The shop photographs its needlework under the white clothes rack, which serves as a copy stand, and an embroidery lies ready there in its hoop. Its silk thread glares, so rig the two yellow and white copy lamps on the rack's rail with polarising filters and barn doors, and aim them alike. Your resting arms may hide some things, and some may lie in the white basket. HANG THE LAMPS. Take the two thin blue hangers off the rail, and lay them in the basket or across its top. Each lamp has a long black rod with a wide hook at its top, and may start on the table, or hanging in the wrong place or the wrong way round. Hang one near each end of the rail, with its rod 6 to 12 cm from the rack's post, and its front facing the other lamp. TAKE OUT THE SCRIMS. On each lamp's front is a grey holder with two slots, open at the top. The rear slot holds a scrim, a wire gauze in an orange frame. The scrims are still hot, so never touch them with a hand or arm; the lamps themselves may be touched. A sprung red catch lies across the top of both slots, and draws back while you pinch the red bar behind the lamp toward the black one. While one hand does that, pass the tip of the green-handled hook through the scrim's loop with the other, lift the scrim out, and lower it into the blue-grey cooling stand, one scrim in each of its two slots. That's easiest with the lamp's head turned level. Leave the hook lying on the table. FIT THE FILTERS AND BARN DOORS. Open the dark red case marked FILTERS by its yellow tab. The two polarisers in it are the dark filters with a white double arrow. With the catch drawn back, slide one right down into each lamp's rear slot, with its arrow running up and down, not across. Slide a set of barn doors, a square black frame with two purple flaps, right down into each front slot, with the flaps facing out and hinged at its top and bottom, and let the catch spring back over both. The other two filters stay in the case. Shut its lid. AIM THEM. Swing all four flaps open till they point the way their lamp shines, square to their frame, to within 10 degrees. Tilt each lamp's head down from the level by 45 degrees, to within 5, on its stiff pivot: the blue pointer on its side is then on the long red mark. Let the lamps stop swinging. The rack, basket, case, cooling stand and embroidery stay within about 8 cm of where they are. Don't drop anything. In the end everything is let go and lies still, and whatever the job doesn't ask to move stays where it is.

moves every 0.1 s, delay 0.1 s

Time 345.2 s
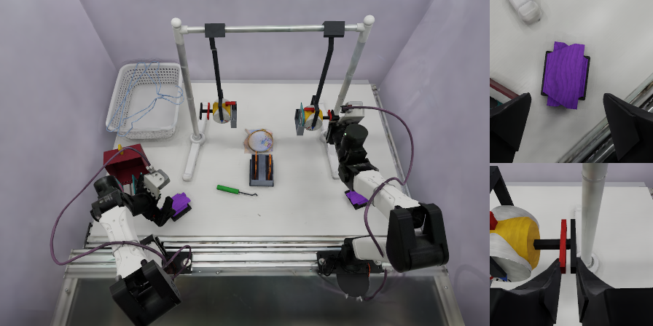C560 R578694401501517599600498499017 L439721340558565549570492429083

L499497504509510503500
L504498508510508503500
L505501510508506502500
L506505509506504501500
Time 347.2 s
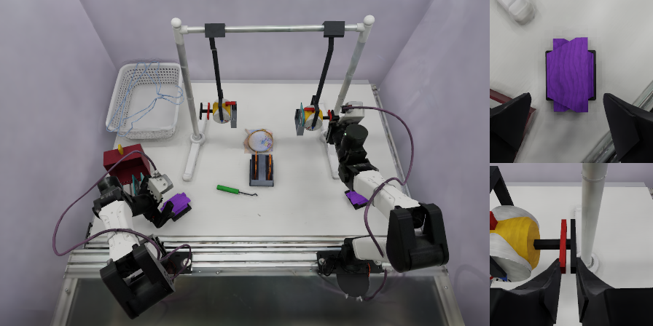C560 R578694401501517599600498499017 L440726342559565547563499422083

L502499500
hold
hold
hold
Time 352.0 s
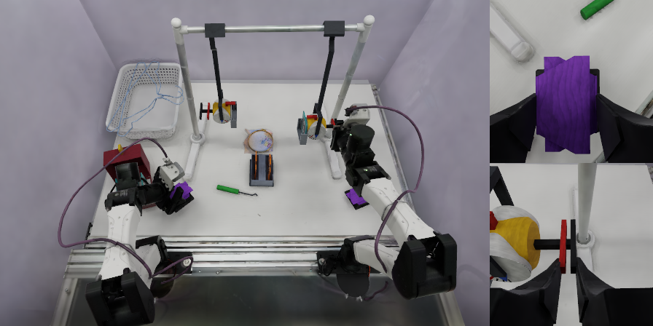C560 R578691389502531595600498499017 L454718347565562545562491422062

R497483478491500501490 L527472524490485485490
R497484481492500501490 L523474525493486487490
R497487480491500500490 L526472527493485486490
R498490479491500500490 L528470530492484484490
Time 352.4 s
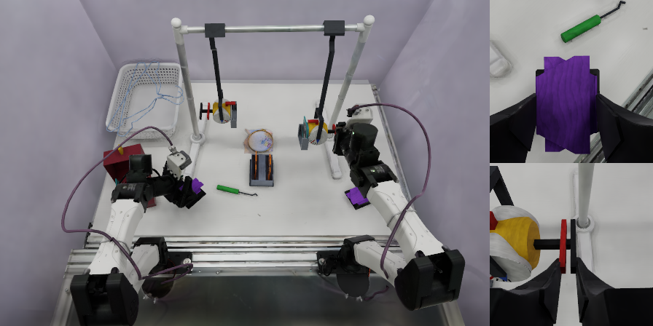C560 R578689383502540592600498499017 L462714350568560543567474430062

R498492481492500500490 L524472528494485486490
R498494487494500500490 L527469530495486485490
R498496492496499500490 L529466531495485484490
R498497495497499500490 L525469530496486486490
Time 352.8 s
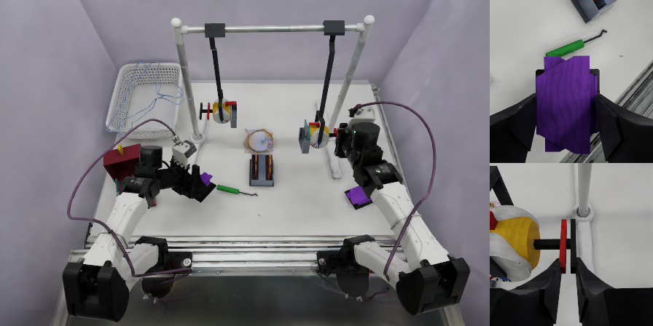C560 R578687379502544590600499498017 L470709354570556544570457443062

R498497496 L529467531495486485490
R498497497 L531465532495485484490
R498498497 L527468530496486486490
R498498498 L530465532496486485490
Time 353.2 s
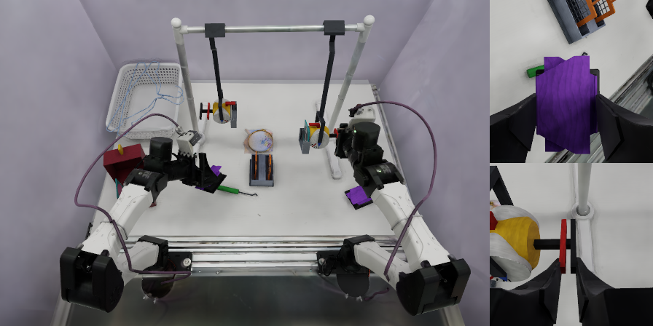C560 R578687379502546589600498498017 L479704358572553545569444455062

R498499499 L531463532496485483490
R498499500 L528466530497487485490
R498500501 L530464531497486484490
R498499501 L533462532496485483490
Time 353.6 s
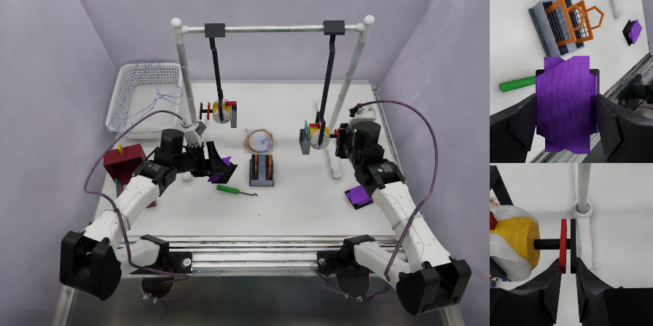C560 R578686378502547588600498498017 L487699362573550547566432469062

R498499501 L529464530498487484490
L531462531497486483490
L532461532496485482490
L528463531498486484490
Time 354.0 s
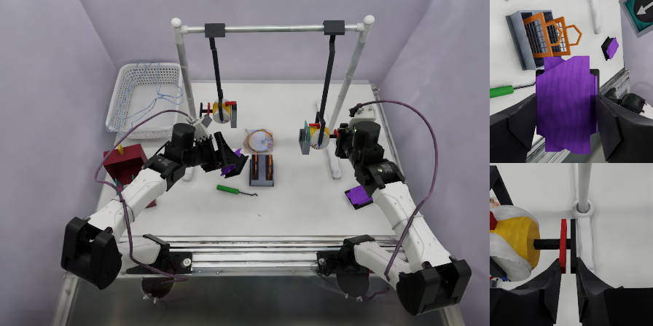C560 R578686378502547588600499498017 L496694367573547550561422483062

L532460531498486482490
L533459531496485481490
L529462529498487483490
L531459531497486482490
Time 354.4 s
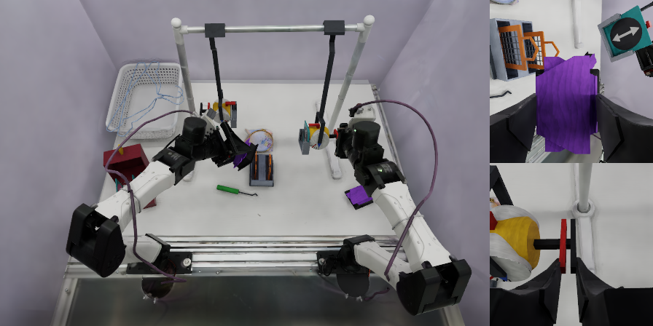C560 R578687378502547588600499498017 L505689371573543553552415497062

L532458531496485481490
L528461528498487483490
L531459529497486481490
L532458529496485480490
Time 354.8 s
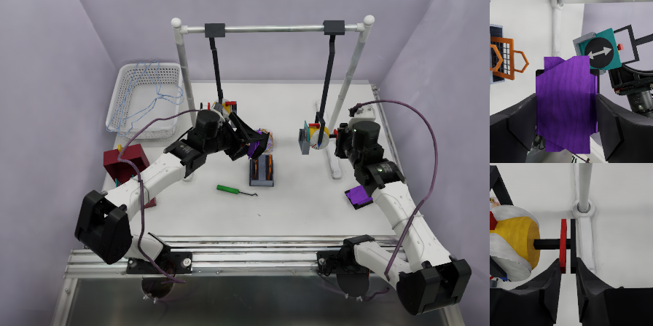C560 R578687378502547588600499498017 L514684375573540556541410510062

L528461528497487482490
L531458528497486481490
L532458529496485480490
L528460526497487482490
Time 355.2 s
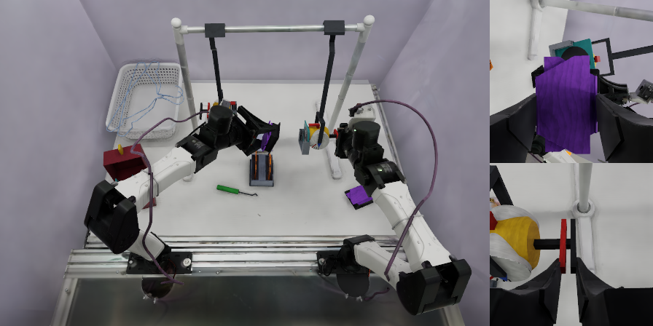C560 R578687378502547588600499498017 L522678380571537560529407523062

L531460528495485481490
L532462528493484480490
L525466525495486484490
L525476524496488484490
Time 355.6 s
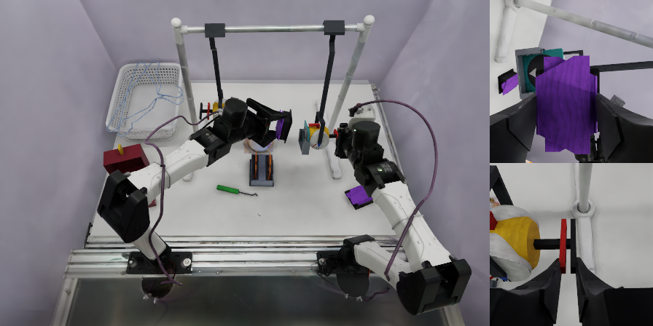C560 R578687378502547588600499499017 L533671385569533564513407534062

L522484523497489486490
L524487523498489486490
L518484521501491488490
L512484517504493490490
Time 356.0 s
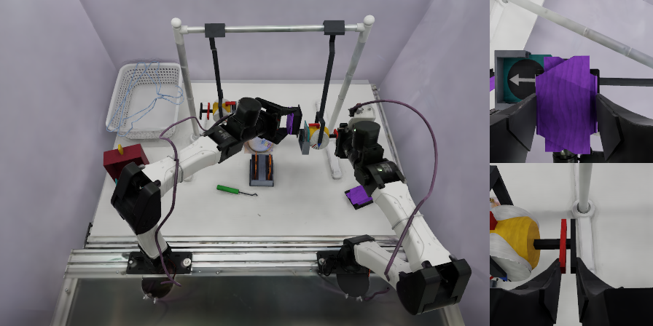C560 R578687378502547588600498499017 L539675388567535566505410543062

L507483513506495492490
L506484513507496492490
L506489513507496494490
L506493512506497495490
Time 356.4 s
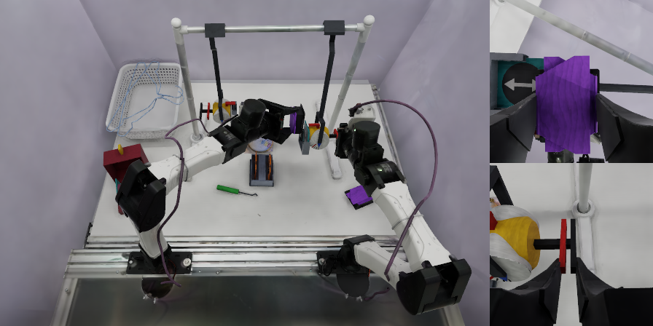C560 R578687378502547588600498499017 L540675389567532567501410543062

L506497511505497496490
L506499510505497496490
L506500509505497496490
L504499509505497496490
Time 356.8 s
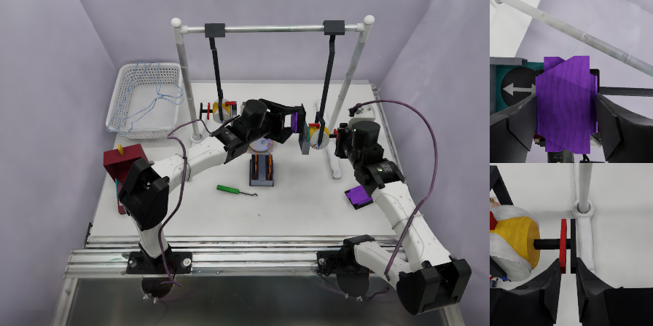C560 R578687378502547588600498499017 L541676390567532568501409542062

L503498508504497497490
L502496508504497497490
L502494508504497497490
L502494508504497496490
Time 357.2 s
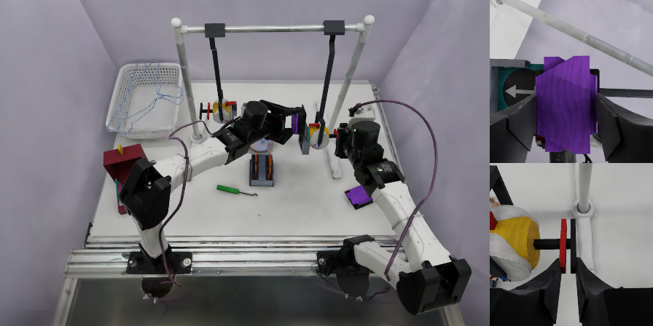C560 R578687378502547588600498499017 L542677390567532567501409542062

L502494508504497496490
L502494507504497497490
L501495505503498498490
L501496503502499498490
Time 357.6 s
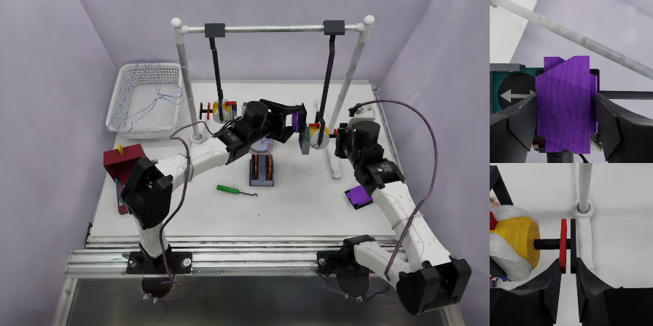C560 R578686378502547588600498499017 L542676392565529570498408540062

L500497501
hold
hold
L500502499
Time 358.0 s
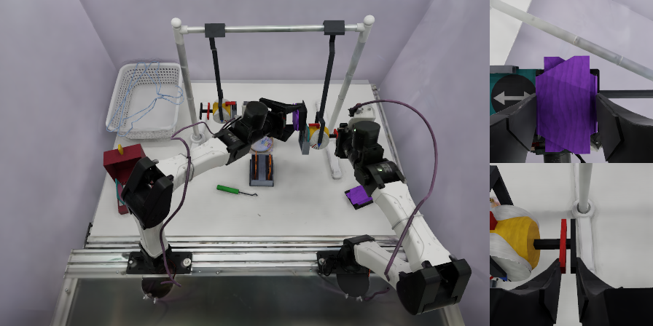C560 R578686378502547588600498499017 L542675392566527571496408538062

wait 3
L502505498
L504507497
L505509496
L505508497
L504507498
